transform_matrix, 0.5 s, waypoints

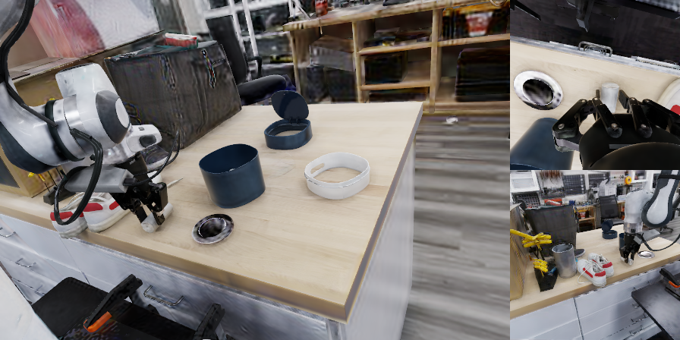R 363 174 26, 4 0 -100, -18 98 0, 43. Camera -24 -415 431, 72 52 -47, 48 -85 -21
matrix: -0.984 -0.176 0.041 0.363 -0.176 0.984 0.004 0.174 -0.041 -0.003 -0.999 0.026; gripper: 0.043

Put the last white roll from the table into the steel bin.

matrix: -0.924 -0.177 -0.340 0.384 -0.166 0.984 -0.061 0.178 0.346 0.000 -0.938 0.026
